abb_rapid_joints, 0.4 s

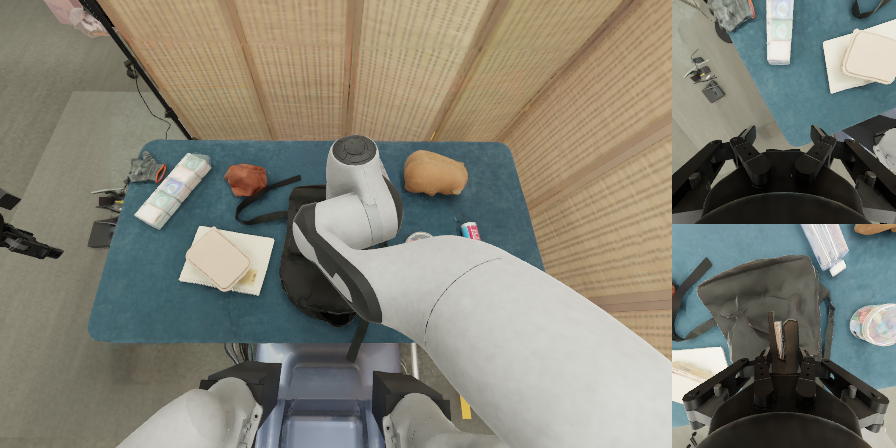R joints 28 7 -2 -129 2 136 -10, 476 -16 162, -2 2 -100, -19 -98 -1, 41. L joints 46 -1 4 -125 0 124 26, 341 657 251, 0 0 -100, -36 -93 0, 85. Camera 224 -11 835, 36 2 -93, 8 -100 1
T_ROB_R: MoveAbsJ [27.6,7.2,-1.9,-129.3,2.3,135.9,-9.6], vmax, fine, tool0;
T_ROB_R: g_MoveTo 41.1;
T_ROB_L: MoveAbsJ [45.6,-1.0,3.9,-125.0,0.3,124.1,25.7], vmax, fine, tool0;
T_ROB_L: g_MoveTo 85.0;

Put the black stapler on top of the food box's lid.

T_ROB_R: MoveAbsJ [33.9,13.7,6.2,-119.1,-2.2,132.7,-21.6], vmax, fine, tool0;
T_ROB_R: g_MoveTo 1.2;
